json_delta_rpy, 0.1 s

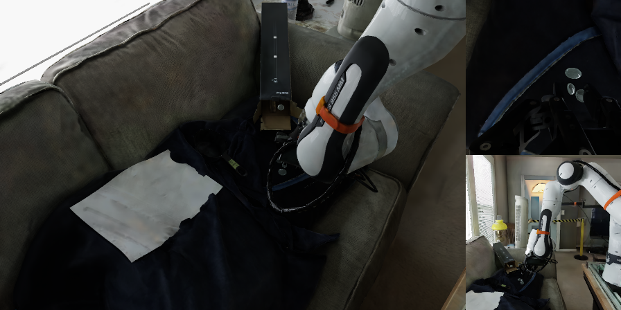R 523 -139 123, 27 -6 -96, 85 48 21, 29. Camera 213 398 818, 46 -48 -74, -72 -69 0

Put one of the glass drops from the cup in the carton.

{"arm": {"position": {"x": 0.5, "y": 0.1, "z": 0.5}}}
